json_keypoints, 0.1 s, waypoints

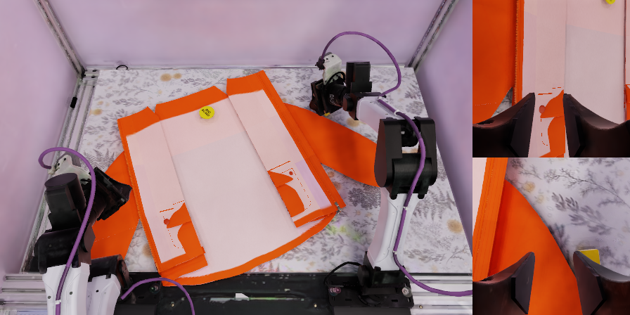R 541 -224 83, 67 45 -59, 54 -84 -2, 43. L 194 294 179, 82 -4 -58, 33 -79 52, 29. Camera -173 0 971, 50 2 -86, 1 -100 -2
{"right": {"points": [460.9, -277.7, 153.8, 524.0, -197.5, 83.2, 558.5, -250.8, 82.1]}, "left": {"points": [95.7, 298.1, 248.8, 201.8, 274.1, 192.2, 185.4, 313.2, 166.6]}}

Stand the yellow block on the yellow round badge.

{"right": {"points": [461.3, -305.5, 149.9, 524.4, -223.8, 81.0, 559.6, -276.8, 79.9]}, "left": {"points": [95.2, 297.6, 247.9, 201.8, 273.9, 192.1, 185.2, 313.5, 166.2]}}
